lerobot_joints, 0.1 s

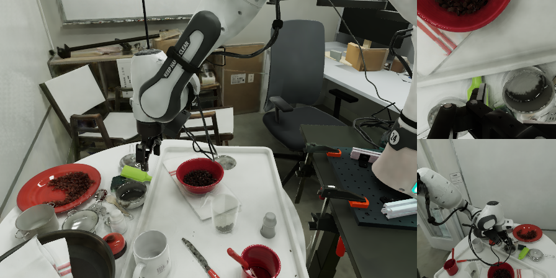R joints 0 51 -7 -96 14 151 -7, 682 -75 140, 9 1 -100, 14 99 3, 83. Camera 434 572 638, 9 -85 -52, -99 -10 0
{"j1.pos": 0.3, "j2.pos": 51.5, "j3.pos": -7.1, "j4.pos": -95.6, "j5.pos": 13.6, "j6.pos": 151.1, "j7.pos": -6.5, "grip.pos": 100}

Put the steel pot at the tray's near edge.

{"j1.pos": 4.4, "j2.pos": 58.7, "j3.pos": -9.7, "j4.pos": -84.3, "j5.pos": 12.8, "j6.pos": 147.4, "j7.pos": 1.7, "grip.pos": 100}
